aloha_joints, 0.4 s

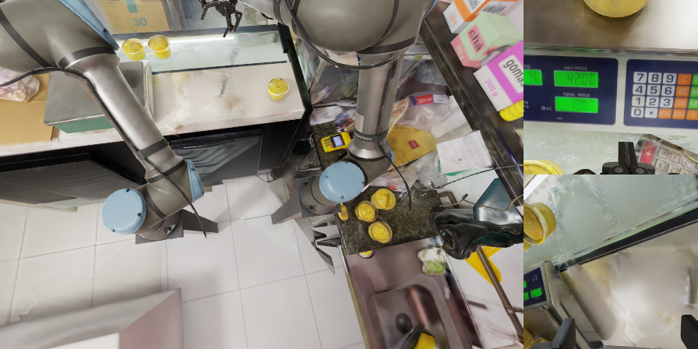R joints -65 -124 -73 -65 125 50, 666 25 201, -12 55 -83, -42 -79 -46, 87. L joints -66 -143 -38 -106 97 198, 723 523 134, -34 1 -94, -7 100 3, 0. Camera -113 -3 746, 29 -12 -95, -15 -99 7
[-1.146, -2.496, -0.664, -1.850, 1.697, 3.463, 0.00, -1.127, -2.164, -1.268, -1.140, 2.175, 0.876, 1.00]

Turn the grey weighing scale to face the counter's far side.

[-1.155, -2.547, -0.622, -1.875, 1.689, 3.456, 0.00, -1.127, -2.164, -1.268, -1.140, 2.175, 0.876, 1.00]
